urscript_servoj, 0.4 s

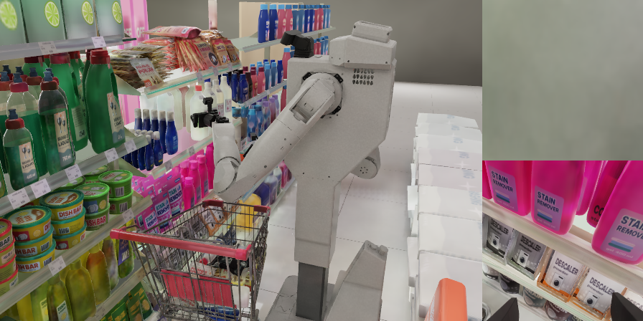R joints 28 -5 -11 127 16 -29 41, 430 -222 -432, 79 38 -49, 49 -86 12, 51. L joints 37 28 -56 -110 47 16 -28, 625 -98 -200, 83 -55 -1, -55 -83 0, 82. Camera -331 1674 301, 36 -87 -34, -92 -38 0
servoj([0.4873, -0.0895, -0.1868, 2.2162, 0.2724, -0.5036, 0.7217]) # right
rq_move(110) # right
servoj([0.6408, 0.4881, -0.9847, -1.9245, 0.8210, 0.2717, -0.4881]) # left
rq_move(23) # left

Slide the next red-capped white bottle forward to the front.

rq_move(107) # right
servoj([0.6411, 0.4877, -0.9856, -1.9223, 0.8200, 0.2689, -0.4832]) # left
rq_move(0) # left
